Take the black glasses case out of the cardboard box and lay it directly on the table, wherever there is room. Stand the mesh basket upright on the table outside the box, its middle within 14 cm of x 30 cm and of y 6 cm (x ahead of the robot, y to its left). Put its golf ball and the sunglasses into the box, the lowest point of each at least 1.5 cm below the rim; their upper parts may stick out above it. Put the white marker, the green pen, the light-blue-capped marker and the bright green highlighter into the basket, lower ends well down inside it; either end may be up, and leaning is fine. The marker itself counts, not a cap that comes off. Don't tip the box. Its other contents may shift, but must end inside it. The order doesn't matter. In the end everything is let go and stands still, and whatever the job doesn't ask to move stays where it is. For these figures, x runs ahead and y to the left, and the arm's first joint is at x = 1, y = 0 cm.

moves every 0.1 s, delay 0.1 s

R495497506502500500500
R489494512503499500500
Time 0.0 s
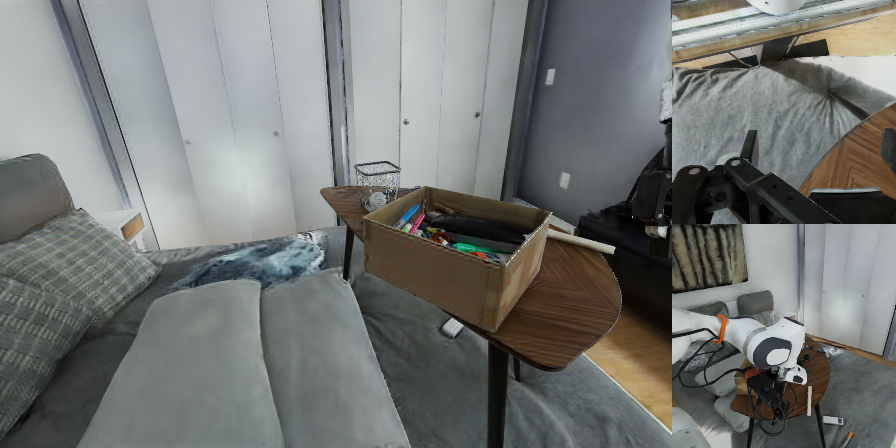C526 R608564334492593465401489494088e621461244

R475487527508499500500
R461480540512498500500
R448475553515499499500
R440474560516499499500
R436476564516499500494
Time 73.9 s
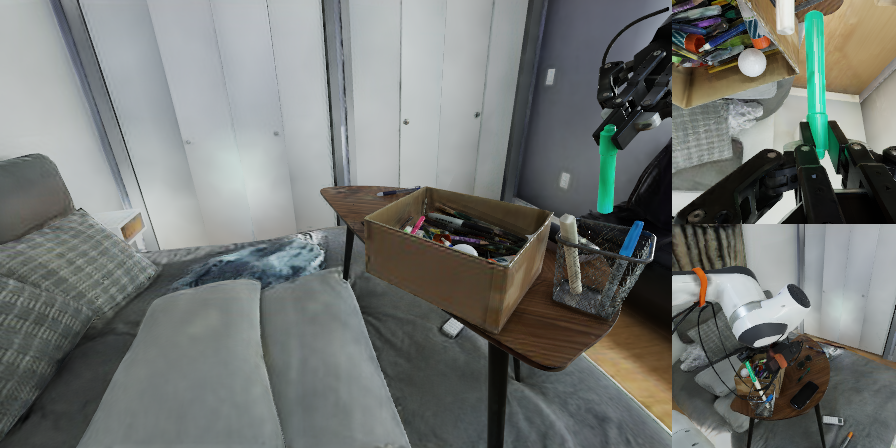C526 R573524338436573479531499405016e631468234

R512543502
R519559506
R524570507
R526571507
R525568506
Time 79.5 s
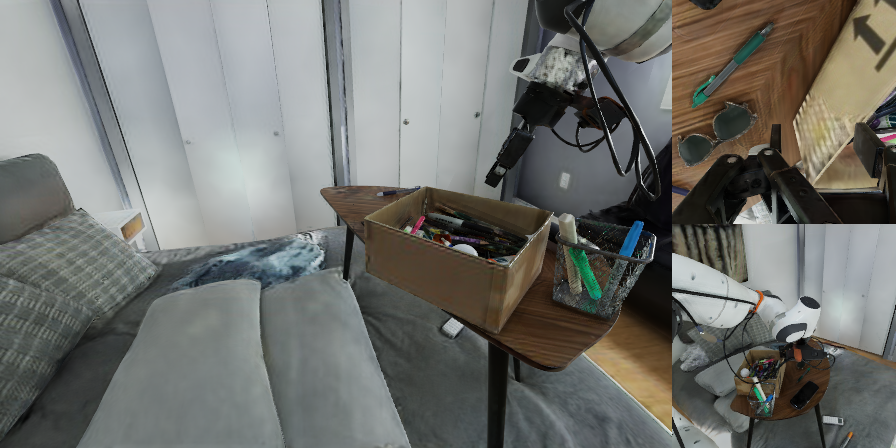C526 R568555397461592507449484415056e615455282

R486517543491525489500
R482521552490530486500
R484520544491525489500
R480524553489531486500
R483522543491525489500
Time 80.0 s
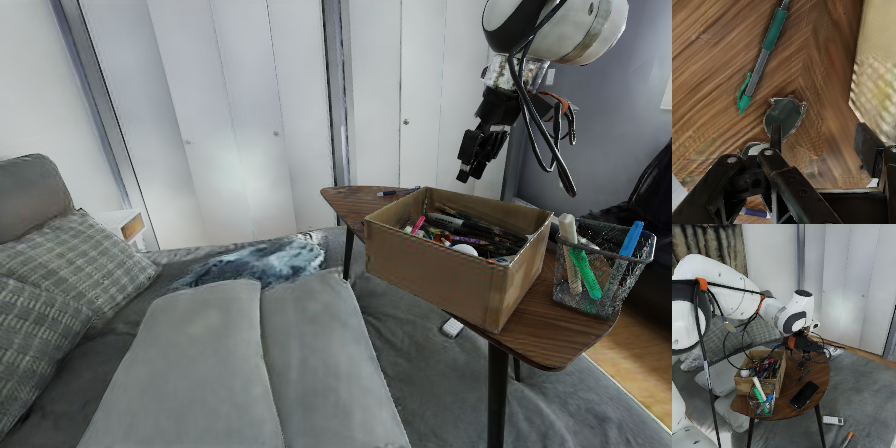C526 R564558412477597510421488440056e608458296

R481525548489529486500
R478528551487533485500
R479527547487531486500
R479526541489525488500
R486523529492516491500
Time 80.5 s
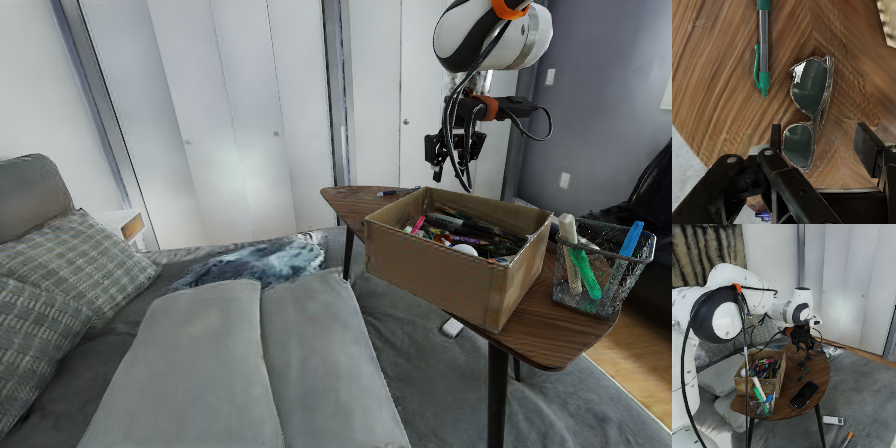C526 R558564427494600505404496474056e600465311

R492517517494509494500
R496512509495505495500
R498508503495502496500
R499507500496501497500
R498509499496501497500
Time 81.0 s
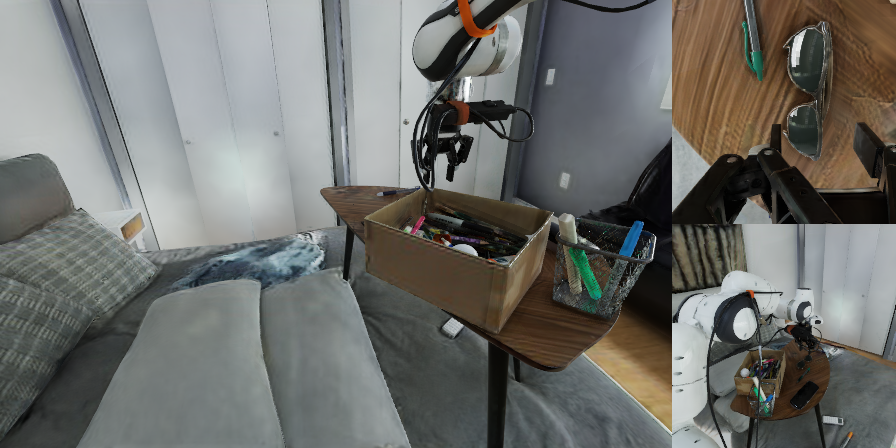C526 R556566431498600502402498481056e596470319

R498509500497501497500
R498508500
R499505501
hold
hold
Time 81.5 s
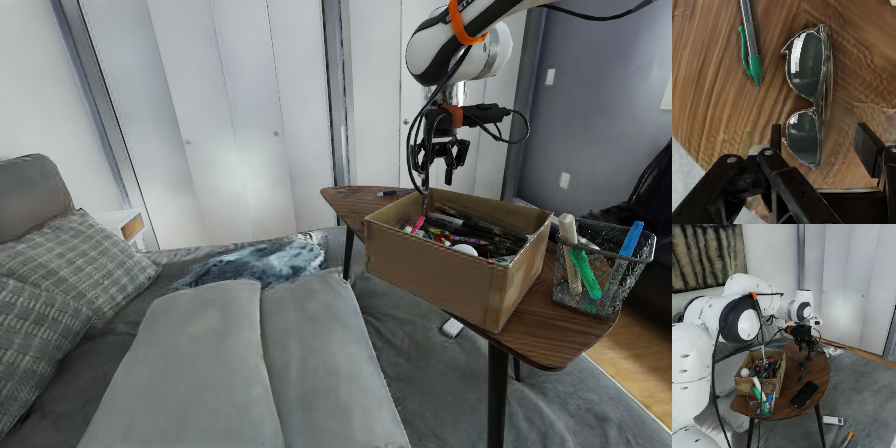C526 R556569432501600500402501482056e595472321

R501497499
R500498498
R500499498
R500499497
R500499497
R500499497
R500499497
R500499497
R501505496
R501512495
R501526494
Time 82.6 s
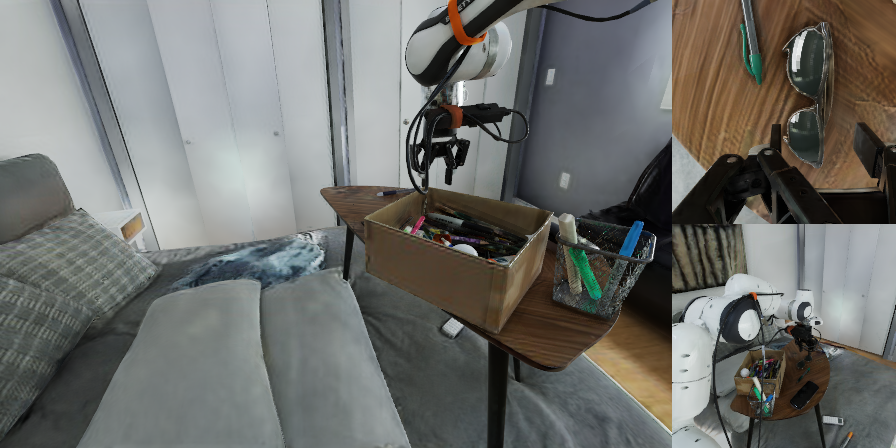C526 R556569431501600499402501482056e595472322

R501538494501499501500
R500543497
R499545500
R498535503
R497525505
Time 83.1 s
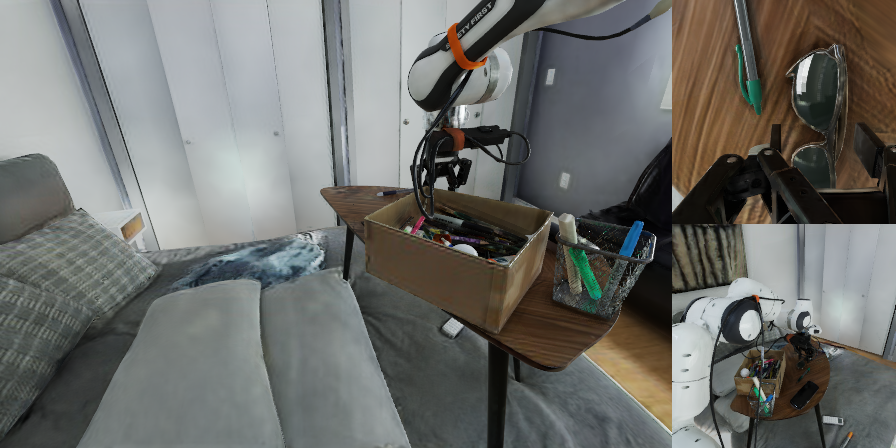C526 R557582428501600498402501482056e594473322

R496515506
R496508507
R496505507
R496505507
R496505506
R496505506
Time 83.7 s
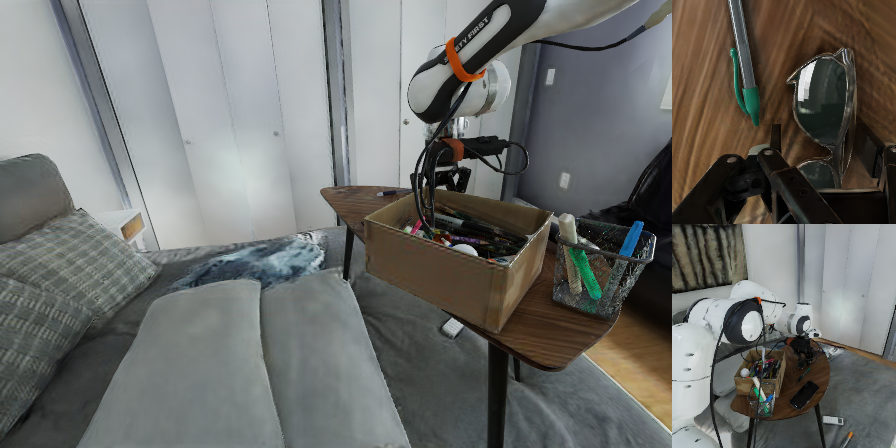C526 R557584428501600499402501482056e594474324

R497505505
R498505503
R499503502500499501460
R500501501500499501460
R500498499499500501460
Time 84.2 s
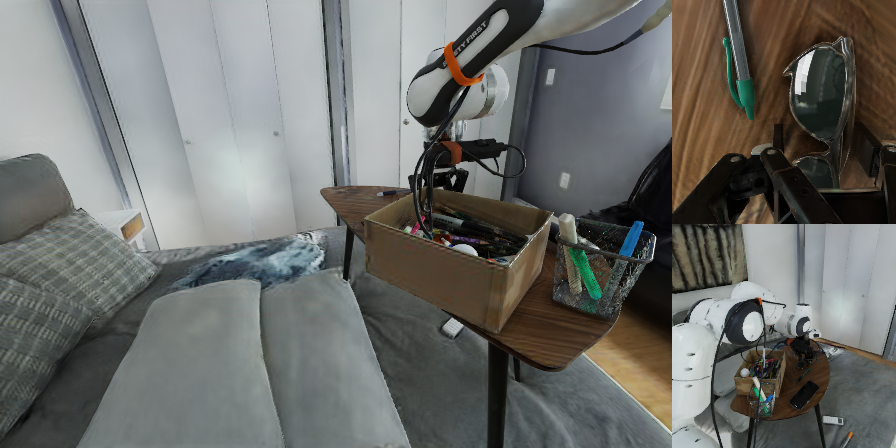C526 R556585430501600500402501481047e594474324

R501498499499500501460
R501499499499500501460
R501499499499500501460
R501498499
R501499499
R501499499
R501499499
R501499499
R501499499
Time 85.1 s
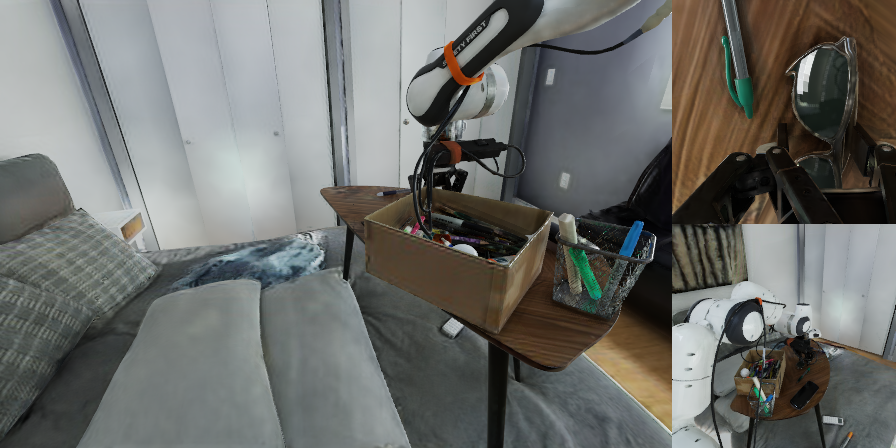C526 R556585430500600500402500481047e594474324

R501499499
R501499499
R501499498
R500499498
R499499498
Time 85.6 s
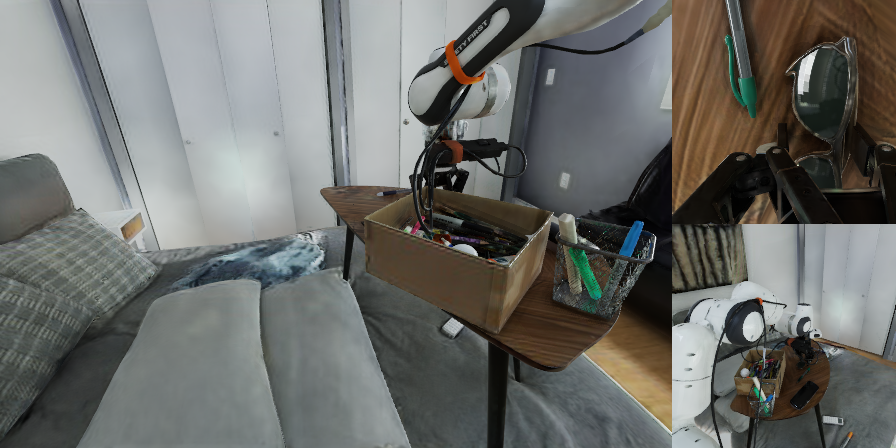C526 R556585430500600500402500481047e594474324

R499499498
R499499498
R499499498
R499499498
hold
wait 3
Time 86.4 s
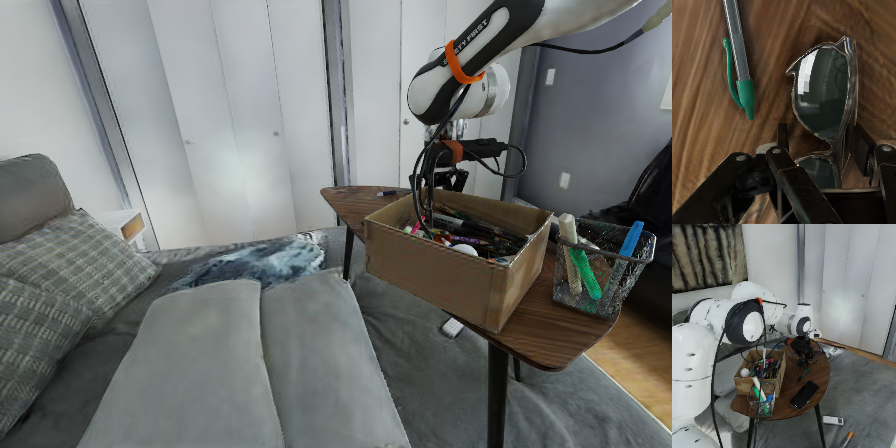C526 R556585429500600499402500481047e594474323

hold
R501494500
R501489500
R500473498501498500490
R499459495501497500490
R499442485501492500490
R498431476501489500490
R498428462501485499490
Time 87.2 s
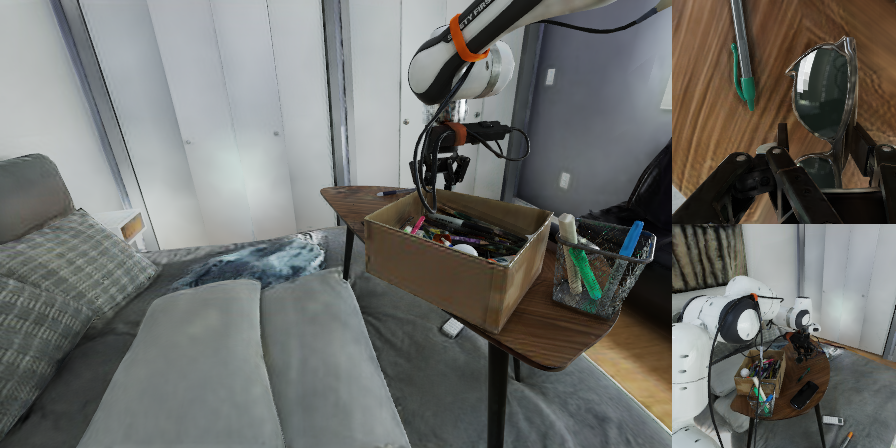C526 R555571426499600498403498475047e596469318

R499430452502483499490
R500441439502481498490
R501451430502481498490
R502467422502480497490
R502479418503480498490
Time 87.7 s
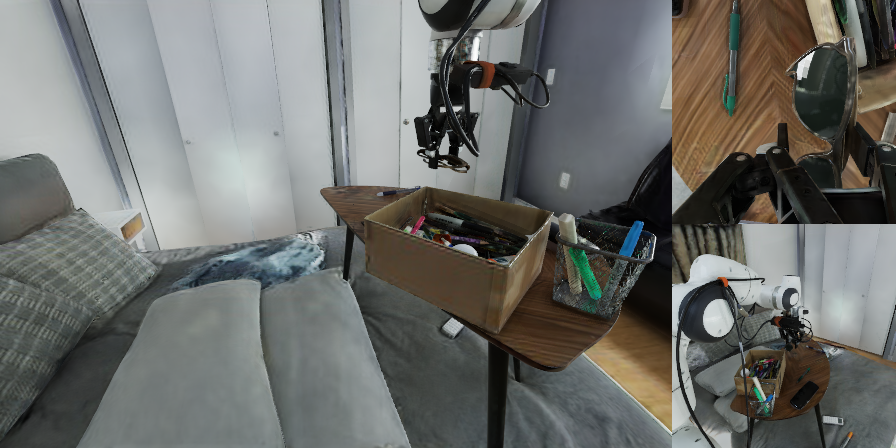C526 R551547405497600497411496454047e603460300

R503497416503480498490
R504510416504480498490
R505528427504483498490
R504540439505485499490
R505549461506489500490
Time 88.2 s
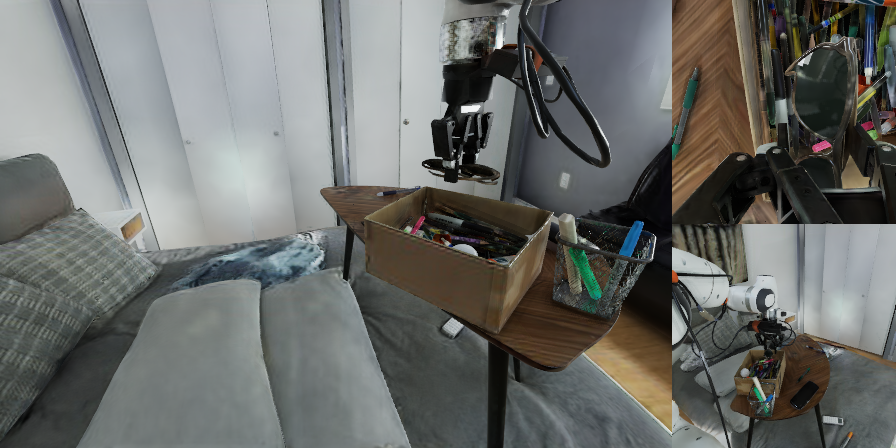C526 R549550375500600495424496435047e610455281

R505553477506492501490
R505546492505495501490
R504538500505497501490
R501525505505498500490
R499516508505499500490
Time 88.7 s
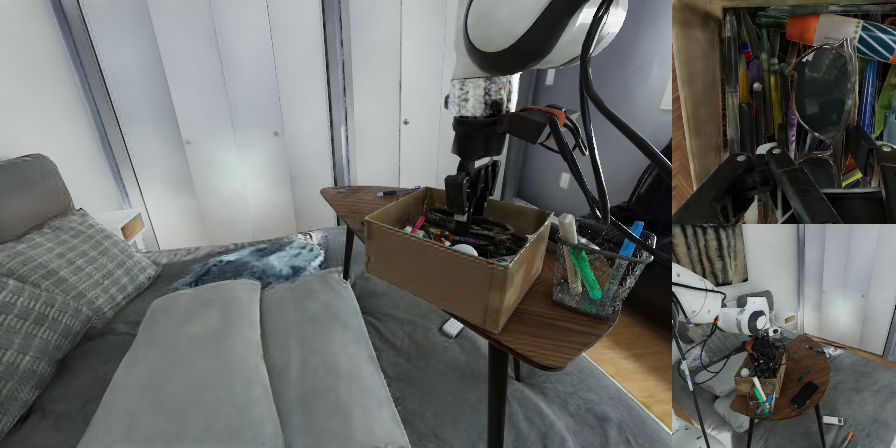C526 R551566367500600496428497431047e612455276

R498509510504499500490
R498505510504499500490
R498504511504499500490
R497504511504499500490
R497504511504499500490
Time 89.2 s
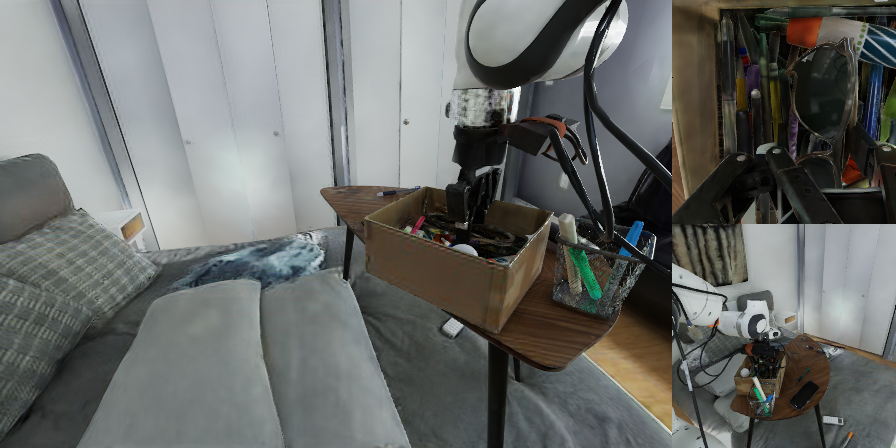C526 R551567367500600496428497430047e612455277

R498504508503499500490
R499503505
R500501503
hold
hold
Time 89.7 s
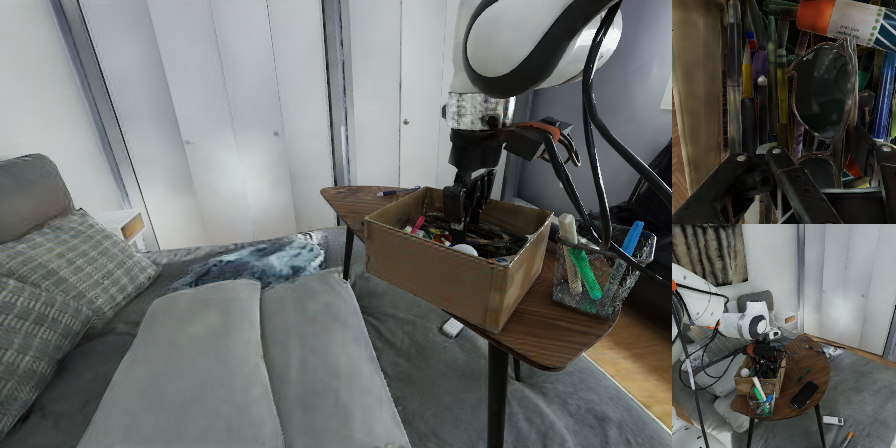C526 R550568369500600499429499429047e611455278

hold
hold
hold
hold
R500499499500501500514
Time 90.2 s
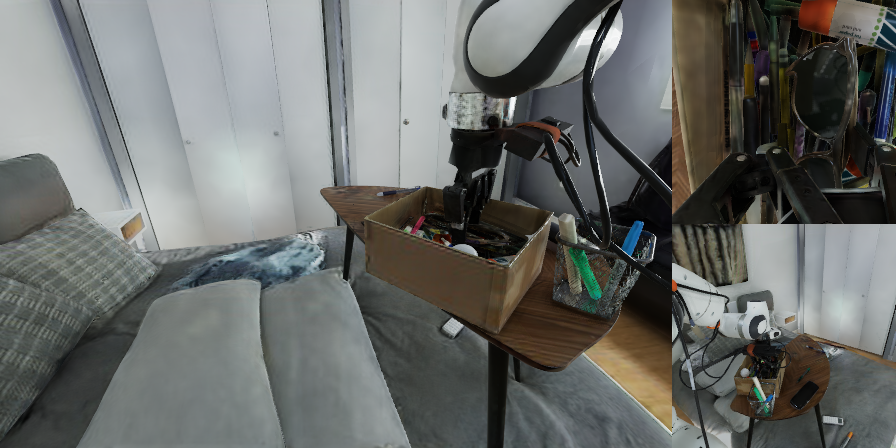C526 R550568369500600499429499429047e611455278

R500499499500501500512
R500499499500501500512
R500499499500500500507
hold
hold
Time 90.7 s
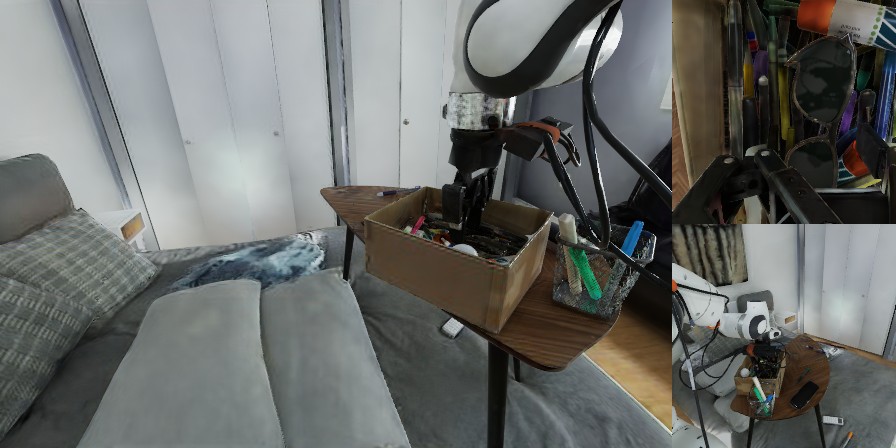C526 R550568369500600499429499430059e612455278

hold
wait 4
R501493499
R501487499
R501469499
R501453498
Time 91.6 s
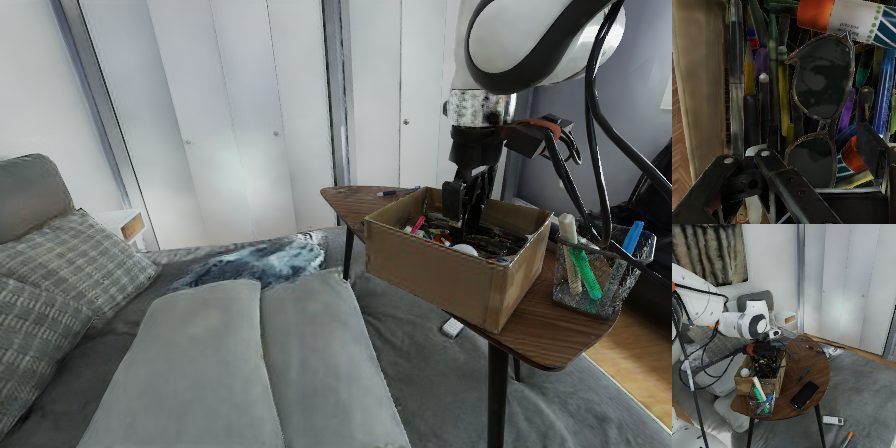C526 R550566370499600500429499430059e613455276

R502439503499501499500
R504432507498502499500
R509446522496505498500
R515463537494509497500
R521493556492513495493
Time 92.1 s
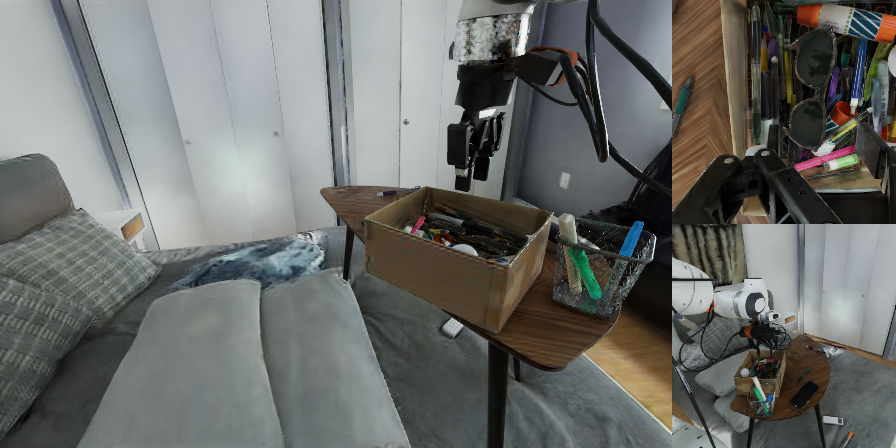C526 R552544373499600500426500432059e614455275

R525515571490516494493
R525534581488518493483
R523543584487518493489
R522548584486518493487
R520550583487519493500
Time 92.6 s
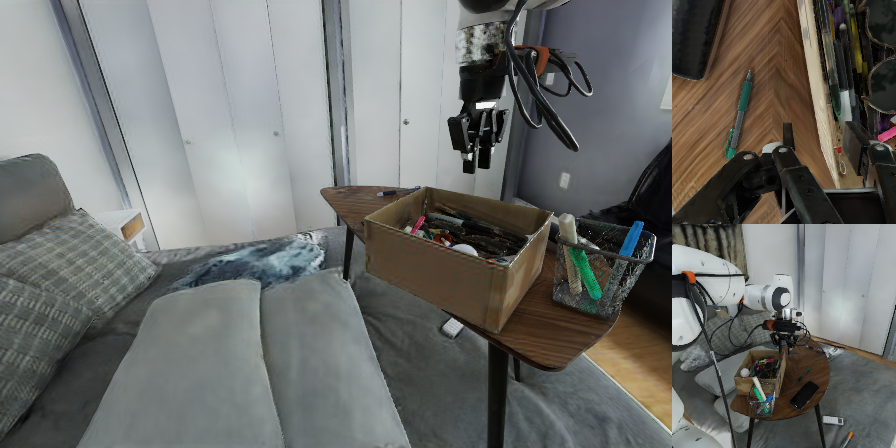C526 R563551398504599490414499450040e606459295

R517549576487518494500
R514547570488517495500
R508539555490513497500
R502531543492511499500
R496519527494507500500
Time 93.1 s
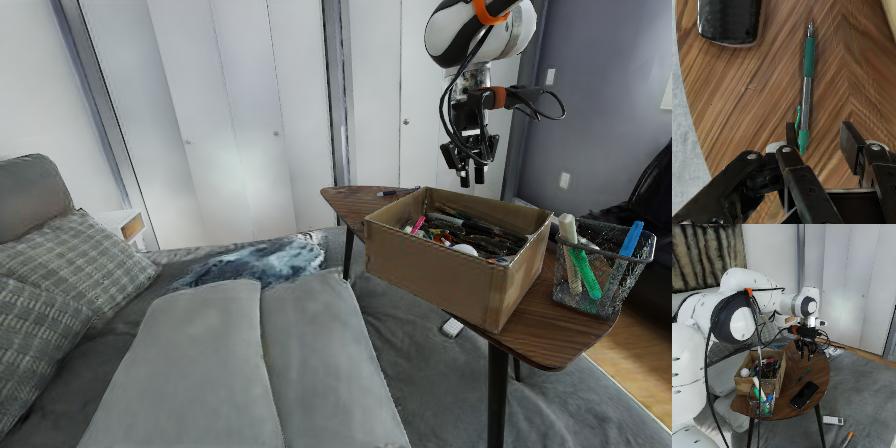C526 R572566420510597480406503467036e598470320

R493510515495504502500
R493505507496503502500
R494503503496502503500
R494504501496502503500
R494505500496502503500
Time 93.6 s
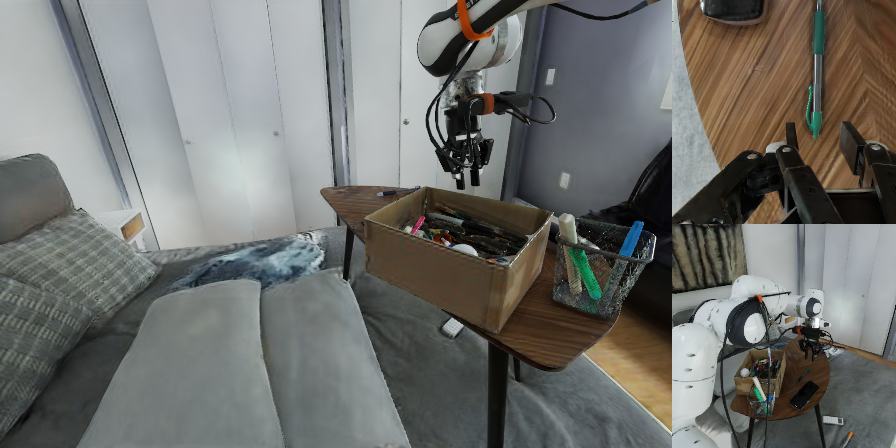C526 R571567424510597478405503469036e596475326

R496506501497502503500
R498506502498501502500
R499503501
hold
R498499499
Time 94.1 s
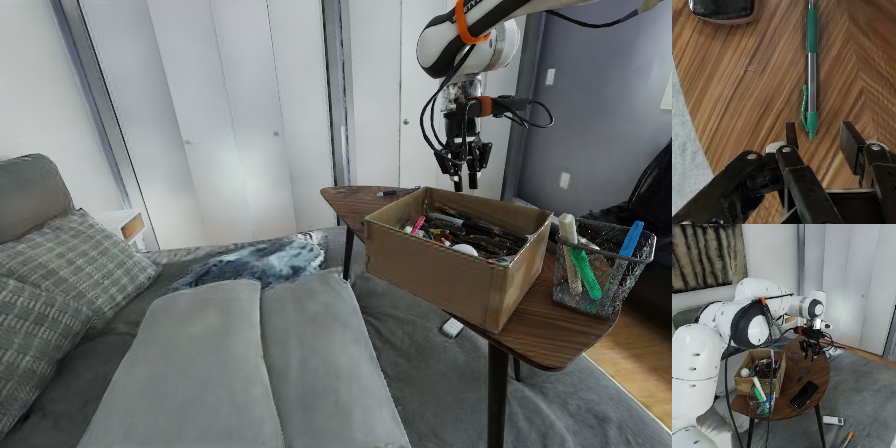C526 R571569424508597475404500471036e596477328

R498498499
R499498499
hold
R501499499
R502500499
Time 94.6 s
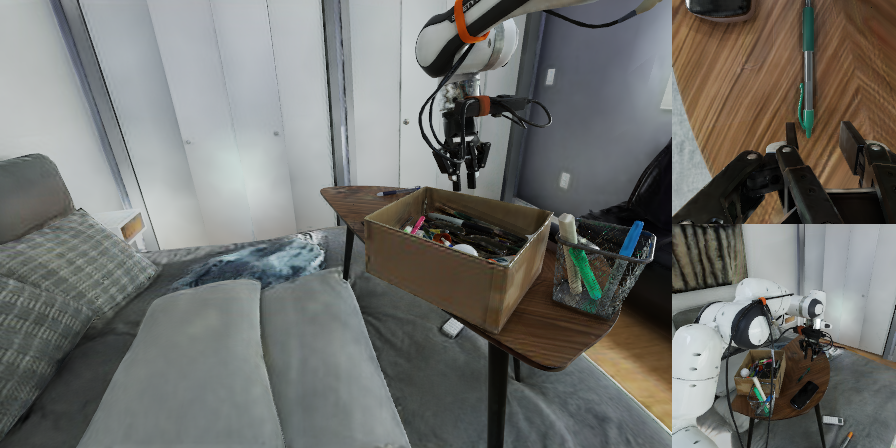C526 R570569424507597475404500471036e596477328

R501500498
R501500498
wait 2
R502506497
R502511496
R503523493
R503533492
R503537493
R503537493
R502528495
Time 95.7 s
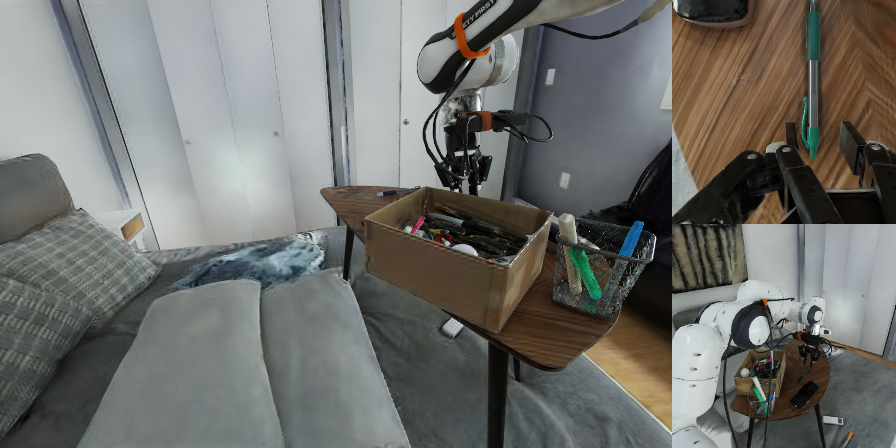C526 R571578421508596473404500471036e596477328

R501519498
R500511501
R499506503
R499504503
R499503504
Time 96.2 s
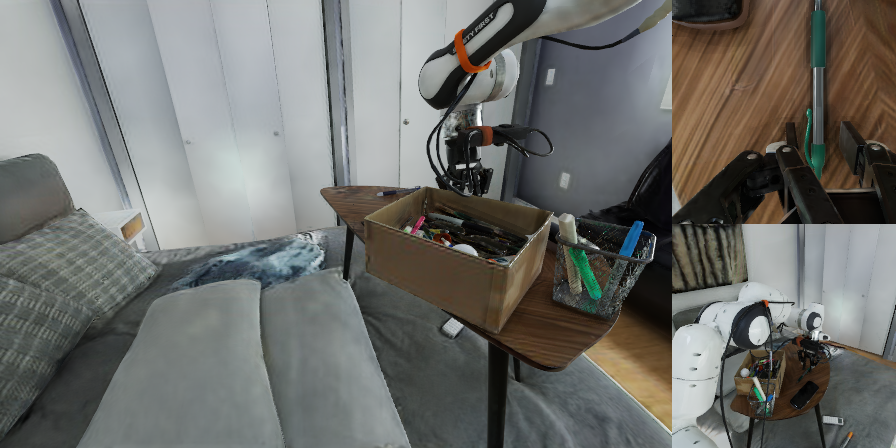C526 R571583420508596473404500471036e596477328

R500502502
hold
hold
hold
R501498499500499500463
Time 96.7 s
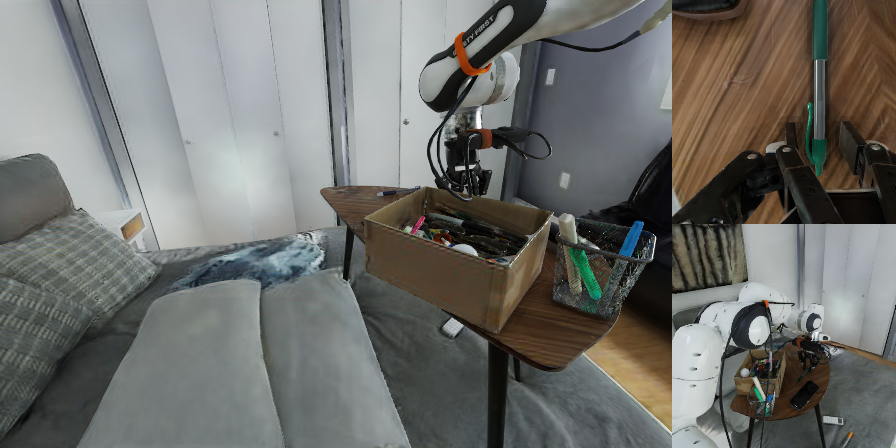C526 R571584420507597475404500471036e596477328

R501498499500499500463
R501499499500500500467
R501500499500500499476
R501500500500500499486
R500500500500500499486
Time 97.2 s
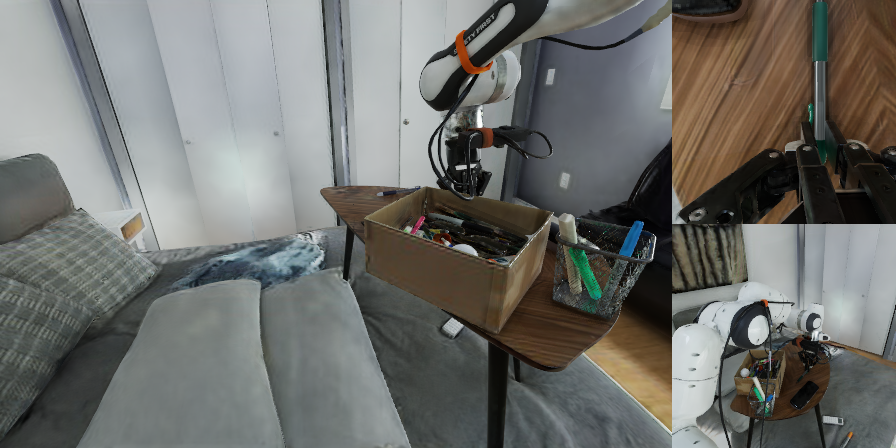C526 R571583420507597475405500470014e597475326

R500500501500500499486
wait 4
R500496501502500500490
R500491502504500501490
R499476503510500503490
R500463501515499505490
R500447491519495509490
R501436480521490513490
R502433460519482518490
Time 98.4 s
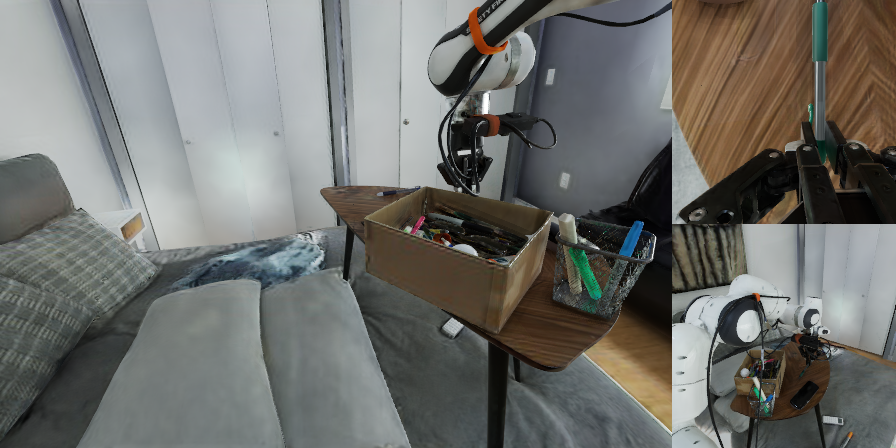C526 R570570424501600494406499466014e601468316

R502435444517475522490
R504440431515470526490
R506445425514466527490
R506449421514465527490
R505451421515464528490
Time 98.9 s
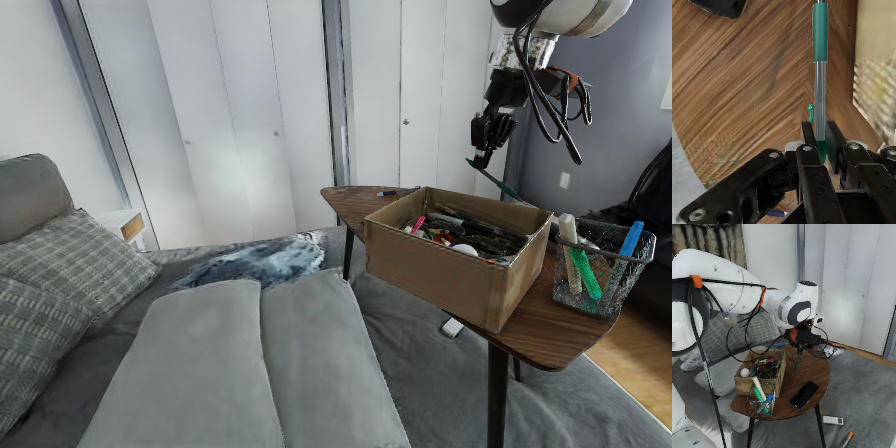C526 R570547404472596506428483432014e613456286

R503454420515464528490
R500456417514463529490
R498458415513462529490
R496460414513462529490
R496465414514462530490
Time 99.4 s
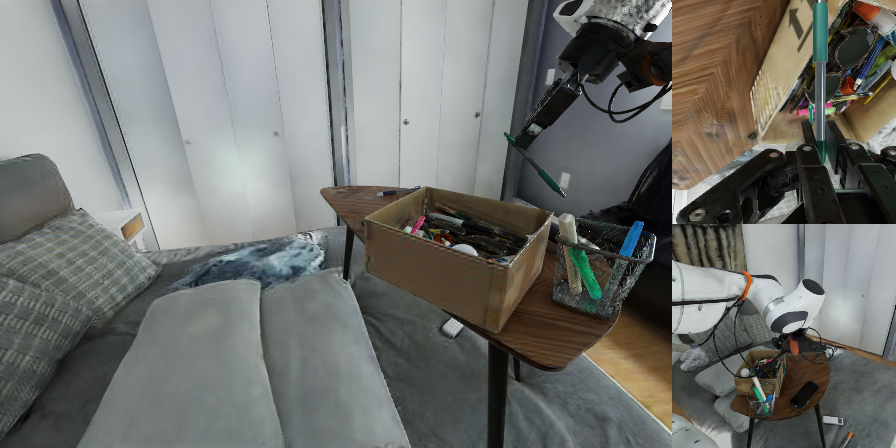C526 R573532375442581499474480406014e628458259

R495470413514462531490
R495478418513465530490
R496485423512468528490
R495490440510475523490
R495492455508481519490
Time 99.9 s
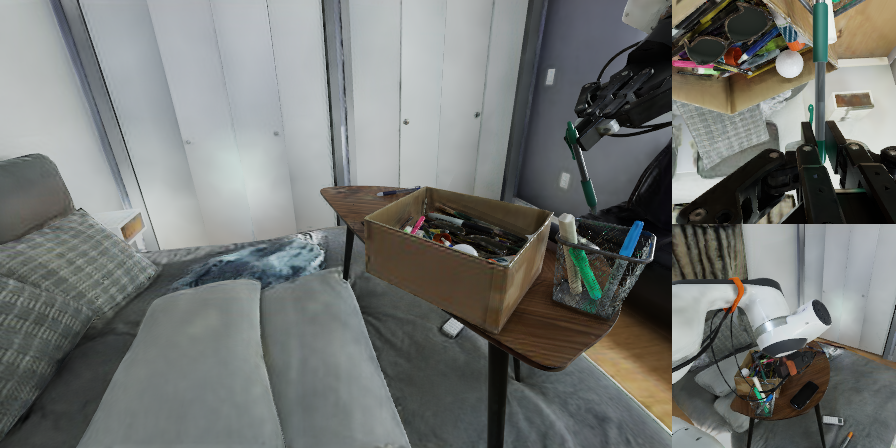C526 R574527346425562479521493402014e641466244

R495492474505489513490
R497491487503494509490
R498490495501497506490
R499490499501498505490
R499490500500499505490
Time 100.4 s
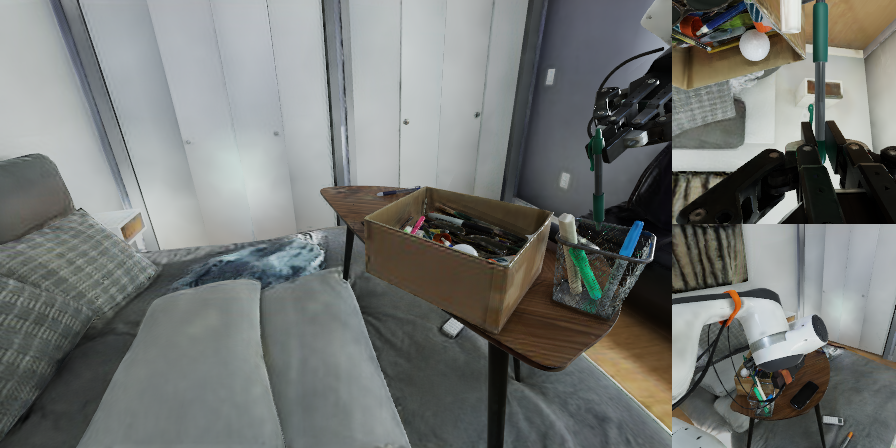C526 R573528340422558475530498405014e646470240

R499490500500499505490
R499490501500499504490
R500492501500499503490
R500494502
R500497502
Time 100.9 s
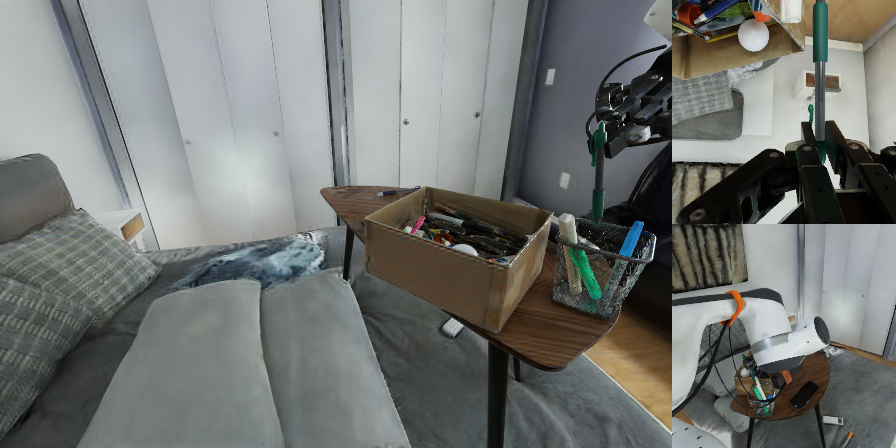C526 R573525339420555474531500405014e647471240

R500499502
hold
hold
hold
hold
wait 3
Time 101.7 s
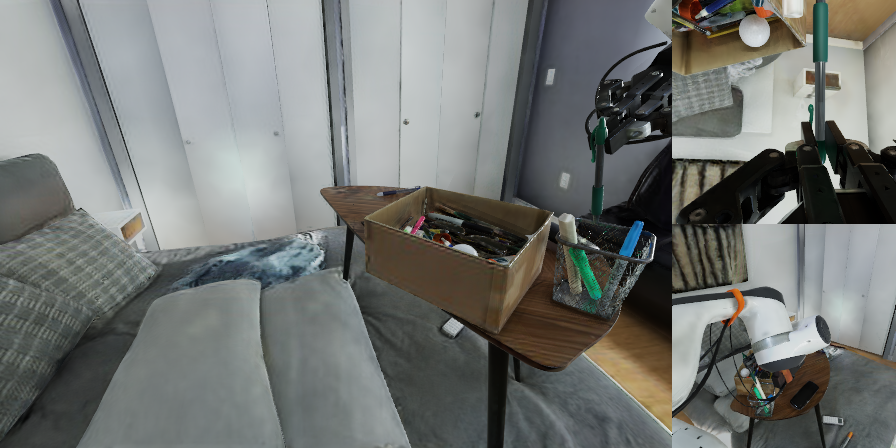C526 R572525339420554474531500405014e647471240

hold
hold
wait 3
R502505501
R504511503
R510528507
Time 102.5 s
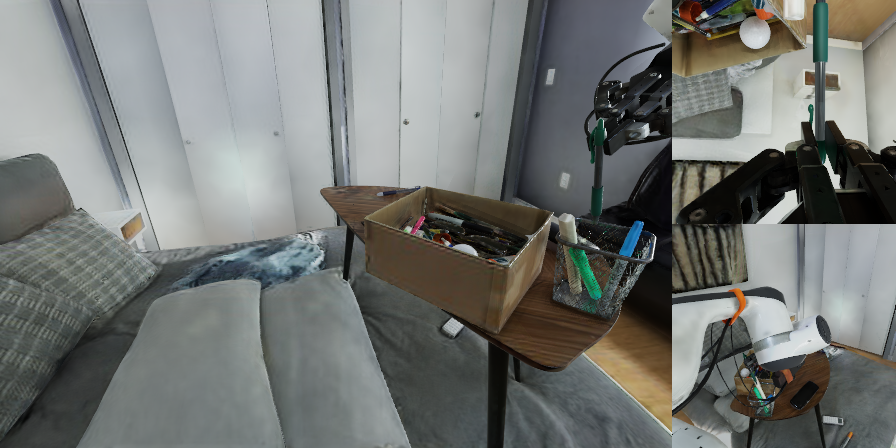C526 R573526340420555474531500405014e647470242

R515543509
R518556509
R519564509
R516560507
R514553505501501497490
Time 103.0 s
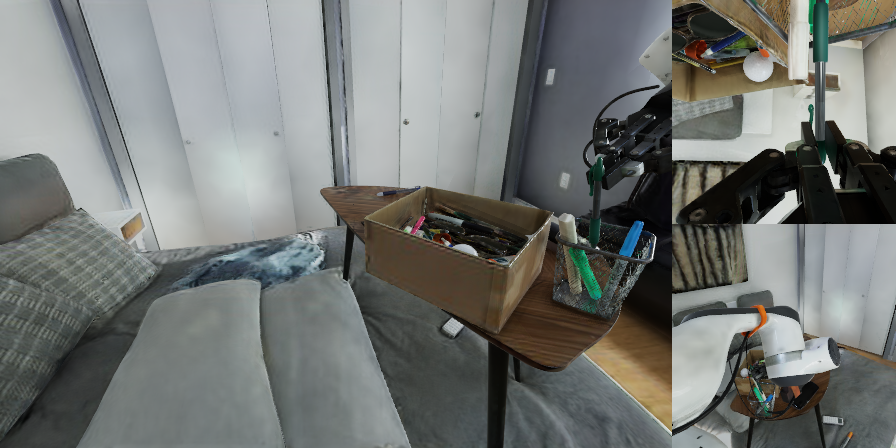C526 R578541343419552473531499405014e646466248

R510540504502500497490
R508530502502500497490
R505520501502500497490
R503514500502500497490
R502511500502500497490
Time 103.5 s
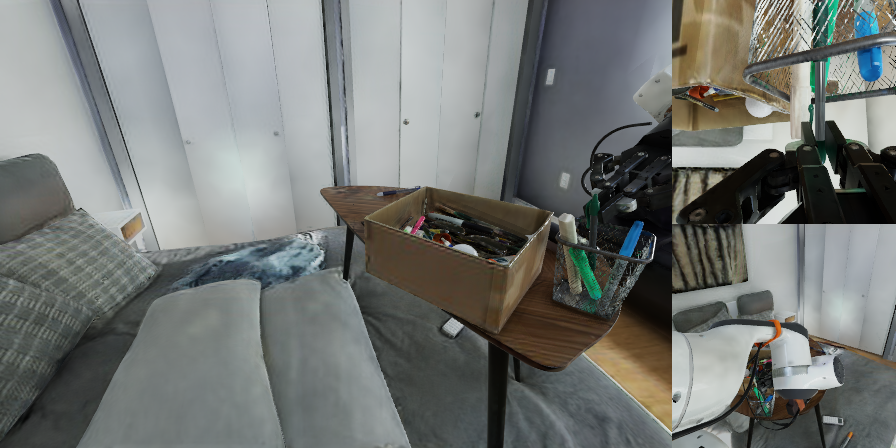C526 R581549344419552473531499405014e645464253

R502509500502500497490
R502509500502500498490
R501507499
R501505498
R500502498
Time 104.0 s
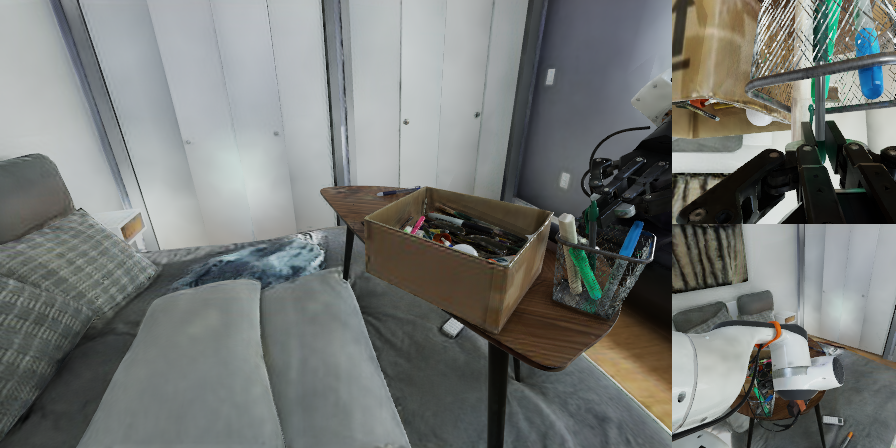C526 R581552344420554473531499405014e645464254

hold
R499497499
R499497499
R500497500
R500498500
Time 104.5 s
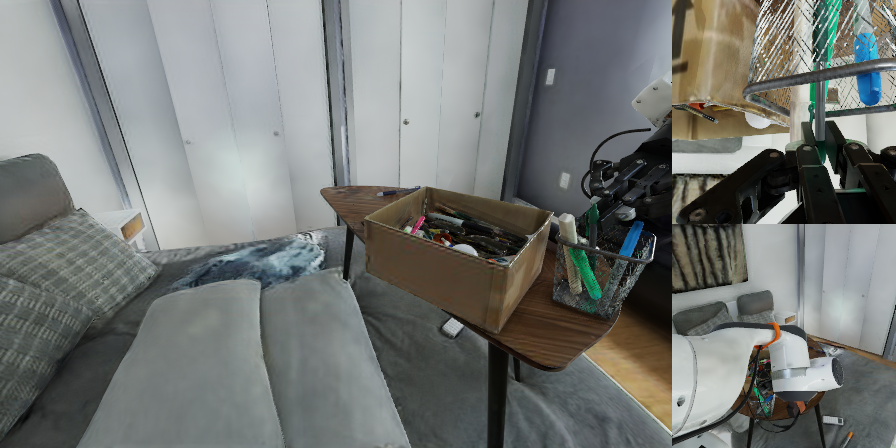C526 R581552344420554474531500405014e645464253

hold
hold
hold
hold
R500501500499501499517
R500501500499501499517
